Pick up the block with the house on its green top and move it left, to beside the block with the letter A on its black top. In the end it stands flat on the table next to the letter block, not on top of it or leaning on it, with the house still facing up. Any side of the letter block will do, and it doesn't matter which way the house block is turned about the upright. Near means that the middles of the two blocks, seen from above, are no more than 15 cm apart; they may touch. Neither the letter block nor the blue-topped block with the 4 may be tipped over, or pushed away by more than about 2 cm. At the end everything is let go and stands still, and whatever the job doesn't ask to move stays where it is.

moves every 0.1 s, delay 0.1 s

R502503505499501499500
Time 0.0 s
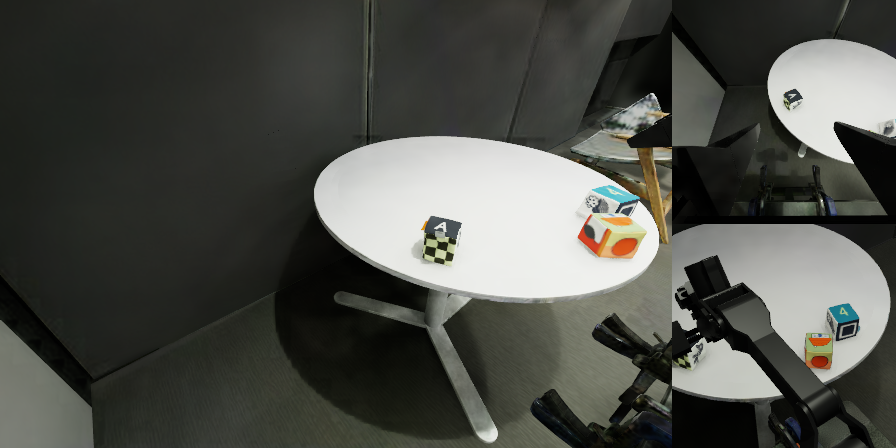C535 R589532334457568560581500559086

R508511520497505498500
R517522540495510496500
R529535556492514495500
R543547566490517494500
R559557570488520494500
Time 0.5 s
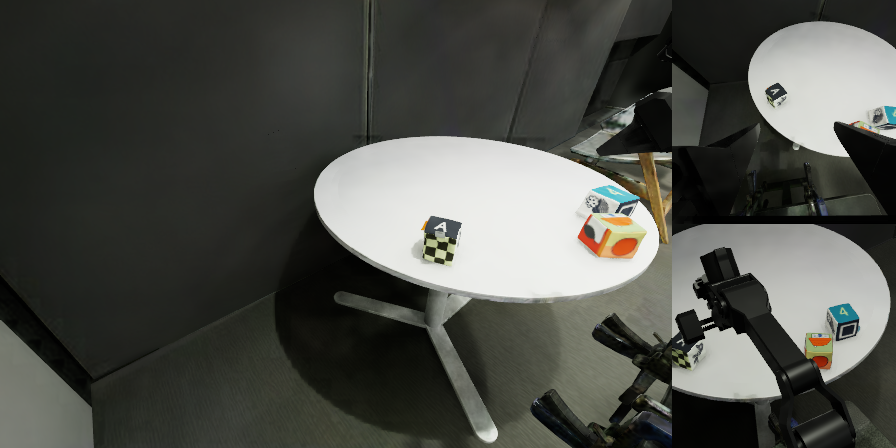C535 R598543351470575559589499546086

R573566567487521495500
R584573558486521497500
R588575545486520498500
R586572530487519499500
R575564517489516500500
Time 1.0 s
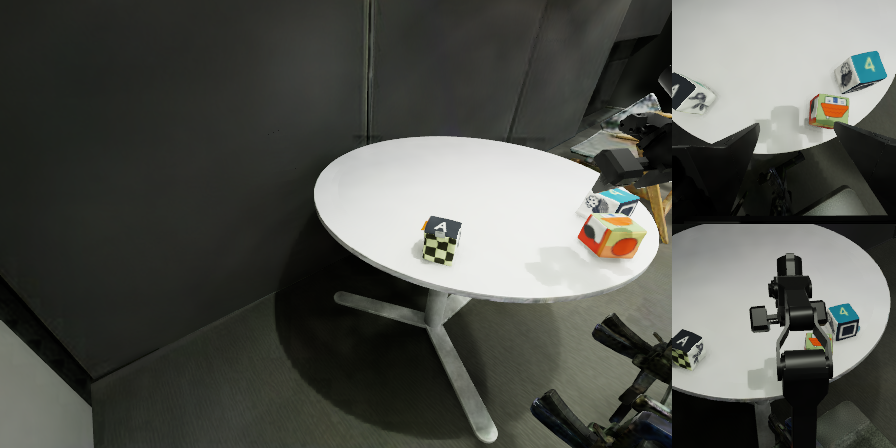C535 R641582380497590544600500508086

R559550507492512501500
R535530502496507501500
R513511501
R501502501
hold
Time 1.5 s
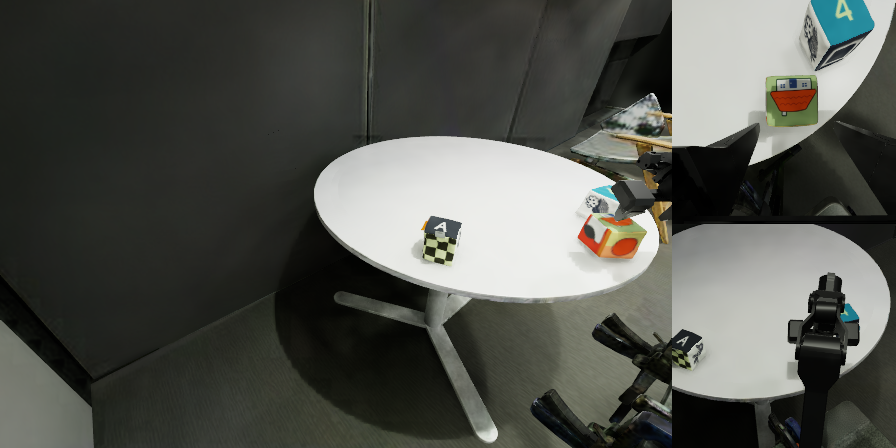C535 R657595381501593537600501496086

hold
hold
R499504504
R499507510
R500509513
R500509511
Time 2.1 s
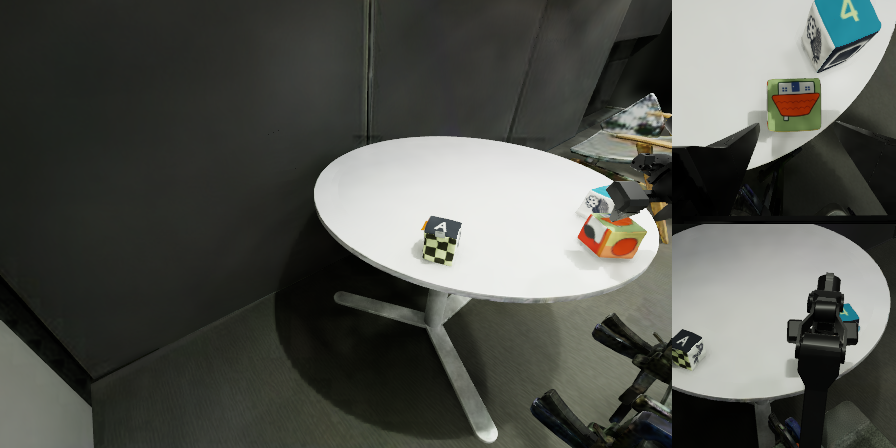C535 R657598384500593537600501497086

R500510509
R500512507
R501513507
R501514507
R500514507
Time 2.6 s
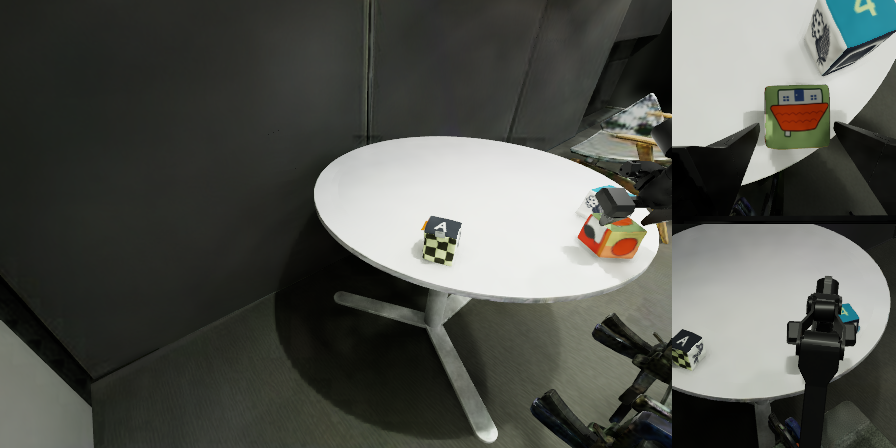C535 R657603387500593537600501497086

R501513507
R500512507
R500508505
R500507503
R500506504
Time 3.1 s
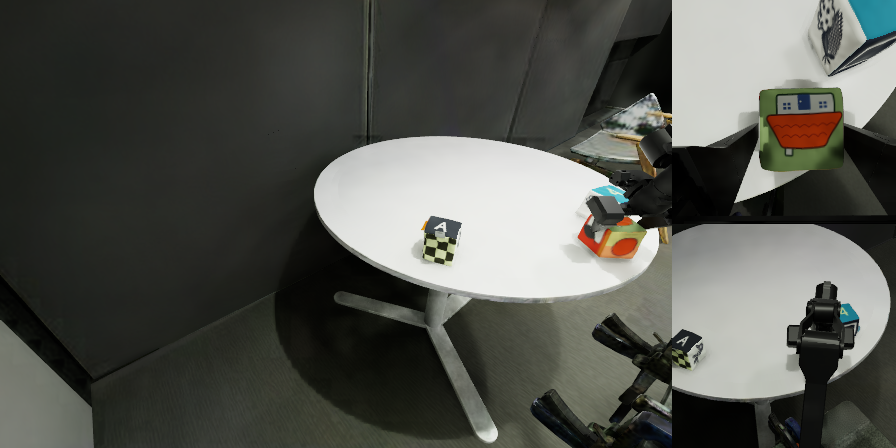C535 R656609390500593537600501497086

R501505503500500500495
R501501501500500500495
R500500500500500500490
R501499500500501500490
R501500500500501500490
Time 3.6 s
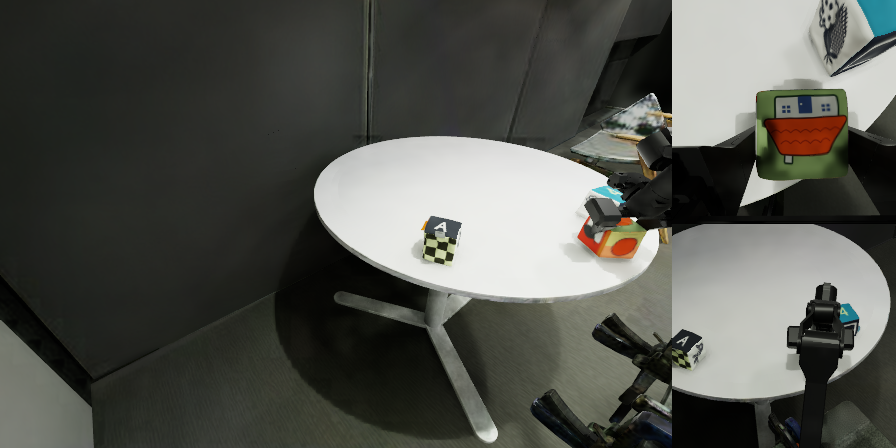C535 R657611390500593537600501497073

R501500501500500500490
R501499500500500500495
R500499500500500500490
R500501500500500500495
R500500500500500500495
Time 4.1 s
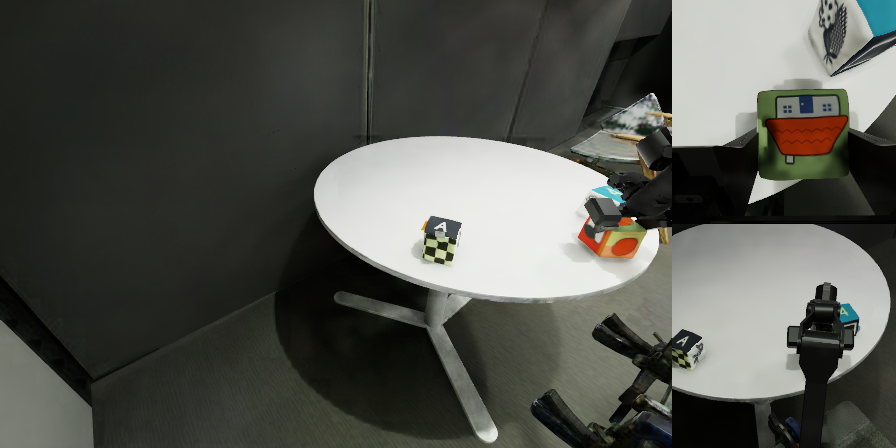C535 R657611390500593537600501497066

R500494500500500500495
R500488500500500500505
R500484501
R500484501
R499484500
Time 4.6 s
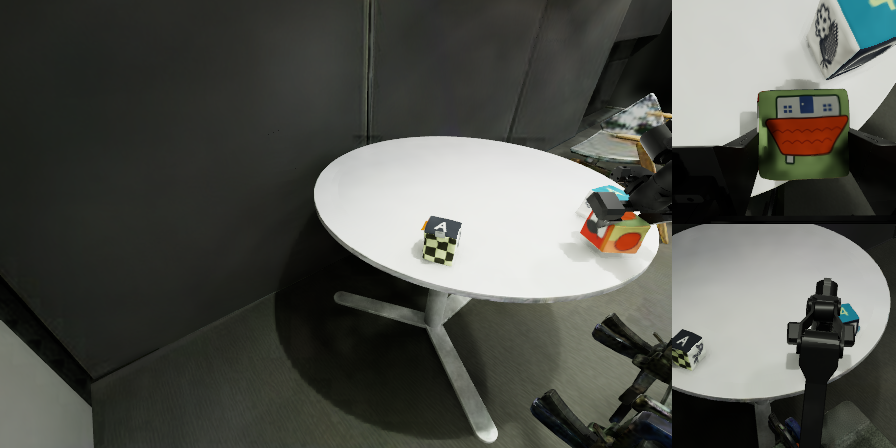C535 R657606390500593537600501497066

R499484500
R500486501
R500492501
R501498501
R501499500
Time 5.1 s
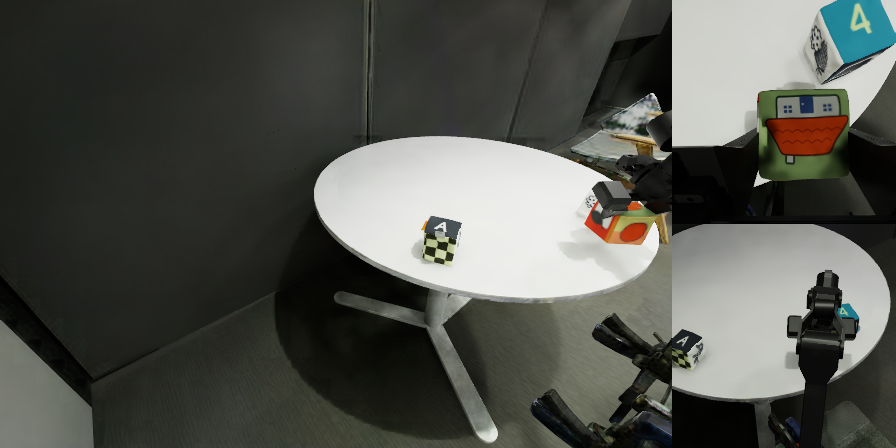C535 R657601390500593537600501497066

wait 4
R485500504500495500500
R446502510499481500500
R399504512499465500500
R366506504500453500500
R360505491500451500500
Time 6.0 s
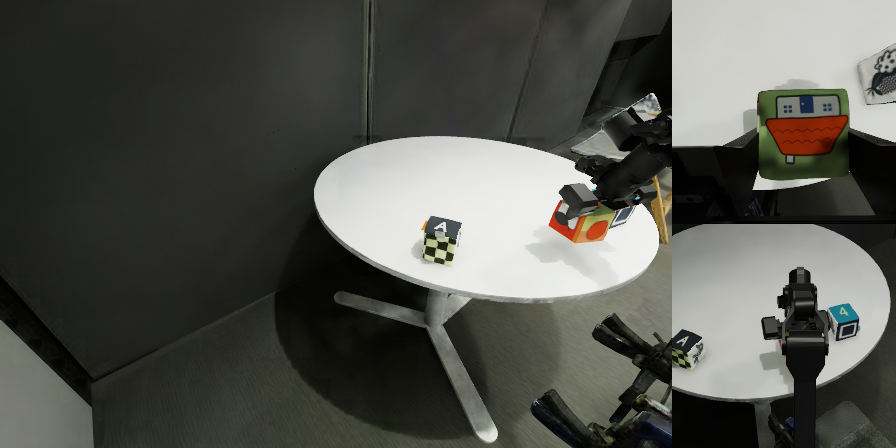C535 R630602394488593534596502529066

R379505481500458500500
R421503482500473500500
R469502491500489500500
R496501499
R503501501
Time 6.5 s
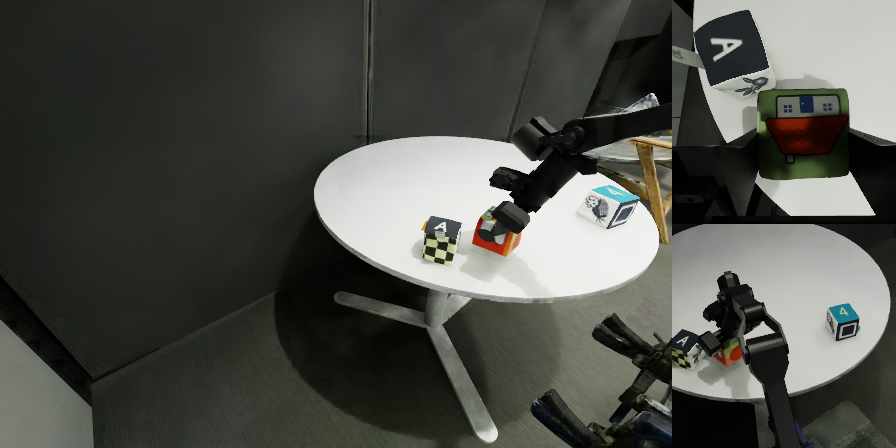C535 R589604388472593524570503572066

hold
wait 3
R498506500
R496512501
R495514501
R496512501
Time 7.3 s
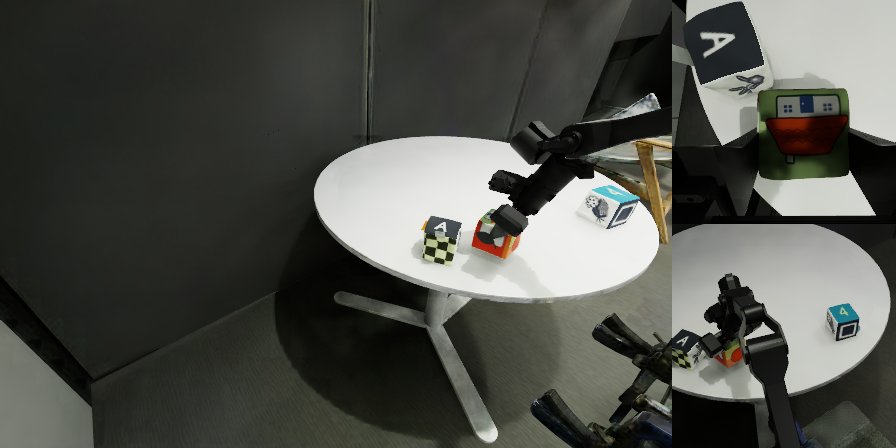C535 R589607388472593524570503572066

R498509501
R500508501
R501506500
R501504500
R500502500500500500521
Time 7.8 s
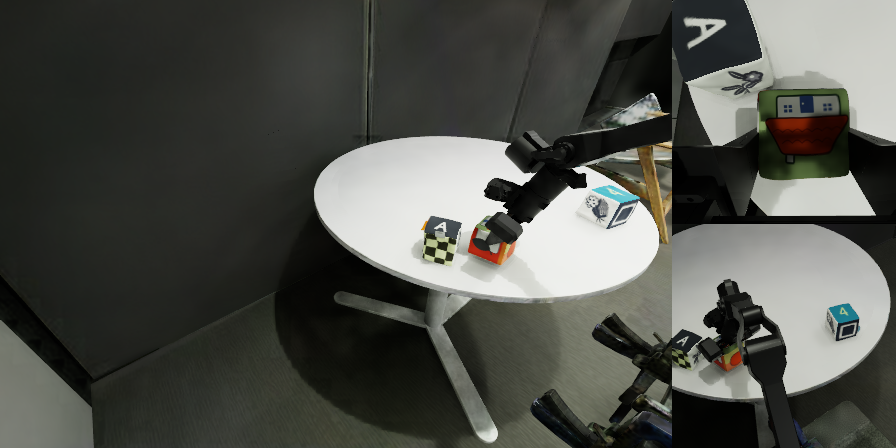C535 R588611388472593524570503572066

R500501500500500500521
R500501500500500500513
hold
hold
hold
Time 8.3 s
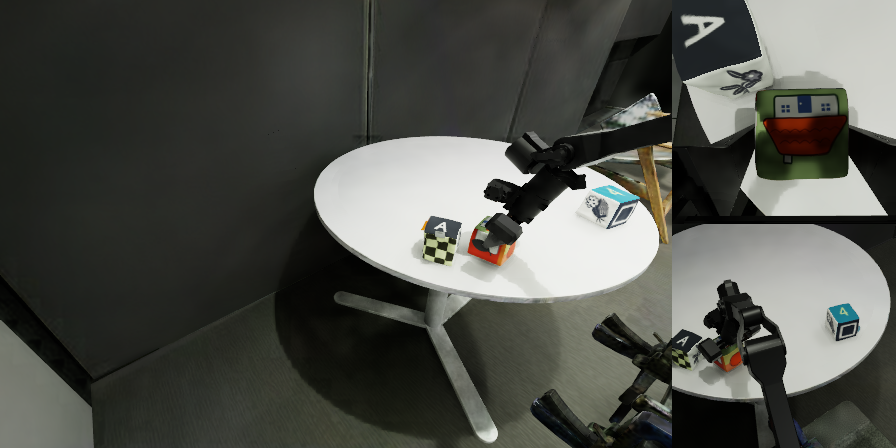C535 R588611388472593524570503572086

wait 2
R502494498
R504489496
R505485496
R505486496
R505487495
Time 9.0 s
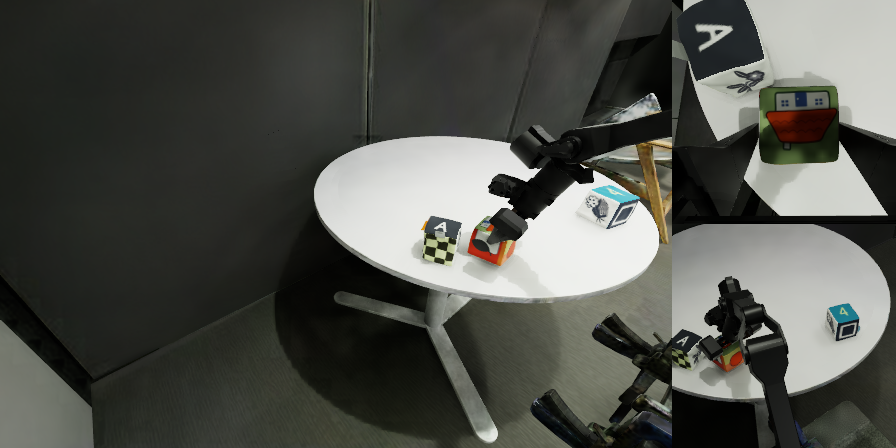C535 R589607387472593524570503571086

R505487495
R503490497
R503491496
R504489496
R505486496
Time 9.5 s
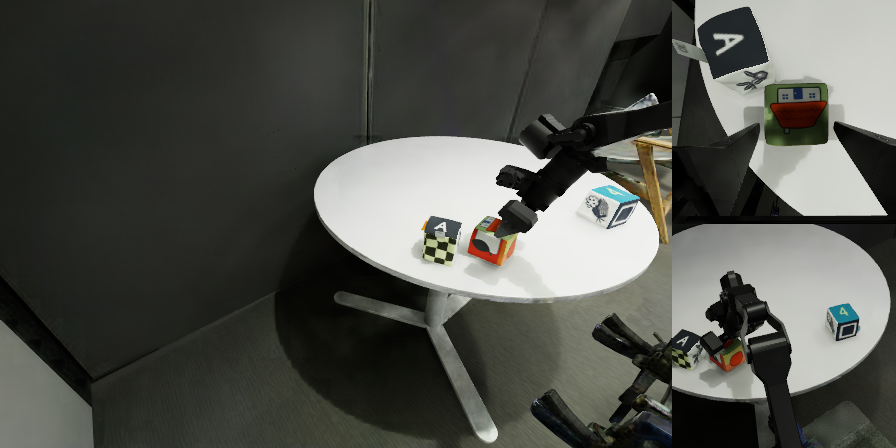C535 R591600385472593524570503571086

R504486496
R505487495
R505487495
R504491497
R502496499
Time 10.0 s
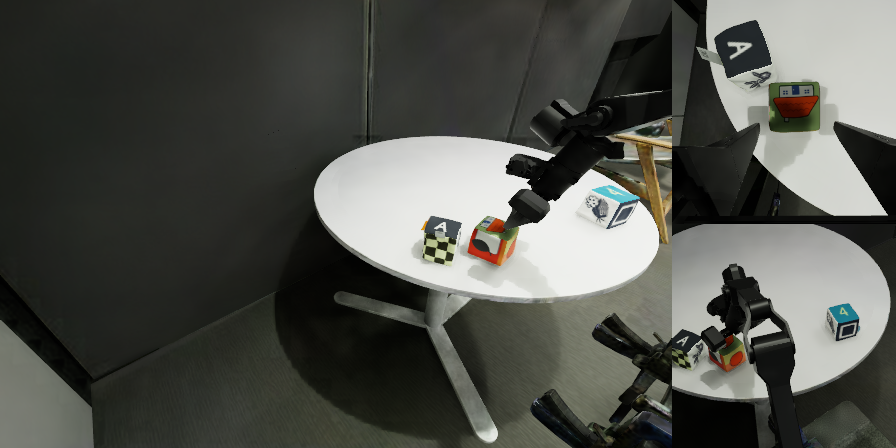C535 R593594384472593524570503571086

hold
hold
hold
hold
hold
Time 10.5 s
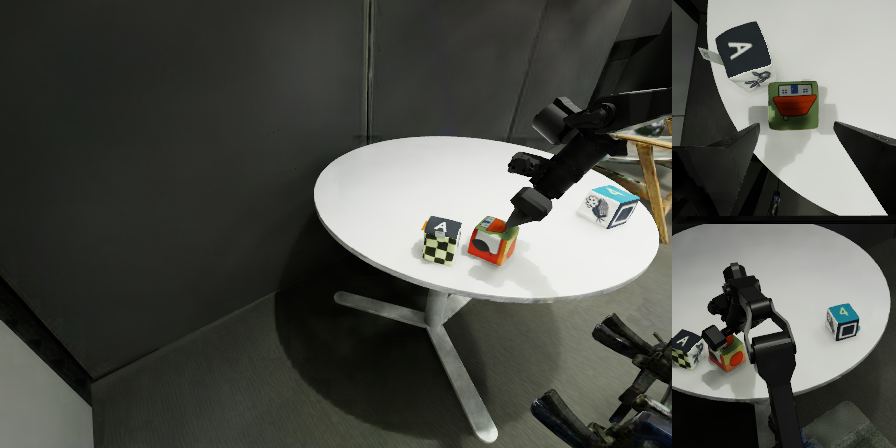C535 R593594383472593524570503571086

hold
hold
hold
hold
hold
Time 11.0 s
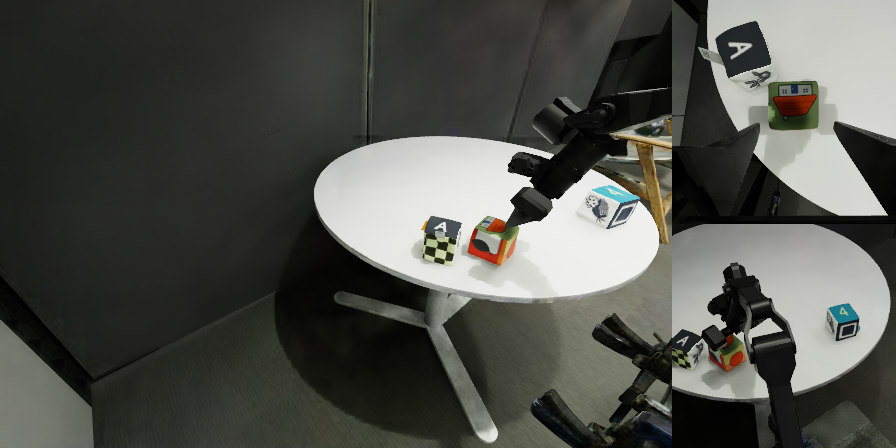C535 R593594383472593524570503571086

hold
hold
hold
hold
hold
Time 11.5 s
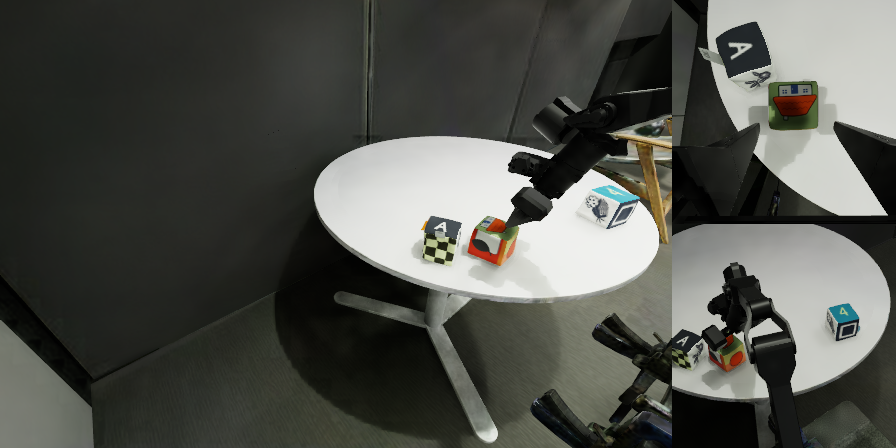C535 R593594383472593524570503571086

done
